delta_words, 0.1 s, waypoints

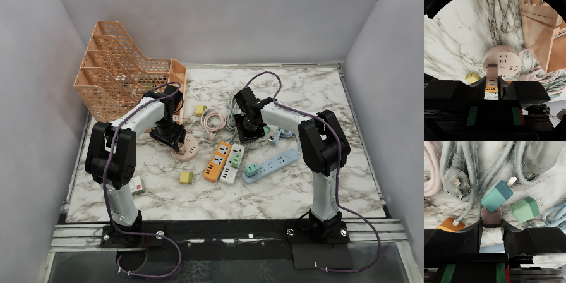R 142 926 546, -6 94 33, 97 -1 23, 41. L -126 878 484, -1 100 3, 48 -2 88, 27. Camera 948, 0 87 50, 100 0 0

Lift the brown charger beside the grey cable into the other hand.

R left 2 up 22 near 1 tipaway 0 close 41 L down 1 open 14
